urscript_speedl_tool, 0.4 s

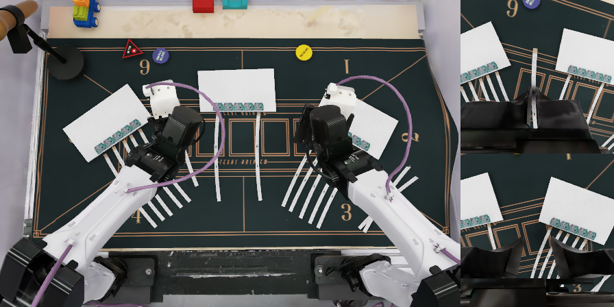R 227 748 158, 13 75 65, 97 3 -22, 65. L -131 742 163, -13 75 64, 97 -4 25, 8. Camera 813, 1 99 12, 100 -1 0

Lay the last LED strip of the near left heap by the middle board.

speedl(in_tool([0.011, 0.118, -0.006, -0.12, -0.02, 0.12]), a=5) # right
rq_move(77) # right
speedl(in_tool([-0.044, 0.105, -0.021, -0.15, 0.00, 0.19]), a=5) # left
rq_move(253) # left
